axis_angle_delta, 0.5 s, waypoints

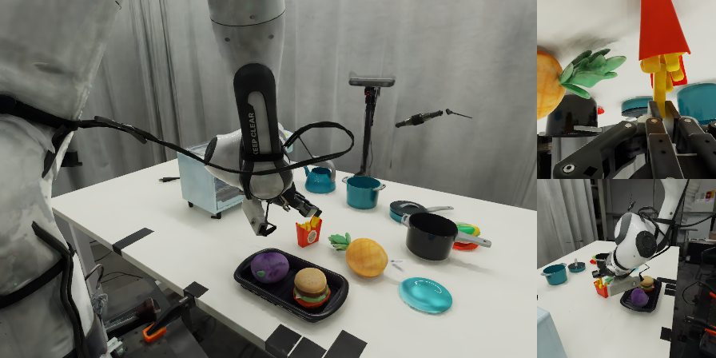R 600 133 102, 77 -19 -61, 31 94 10, 11. Camera 40 -375 494, 58 73 -37, 78 -63 -2

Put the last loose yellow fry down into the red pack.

position: -0.4 -0.1 -1.7; rotation: -0.63 0.59 0.50 0.9; gripper: 0.0
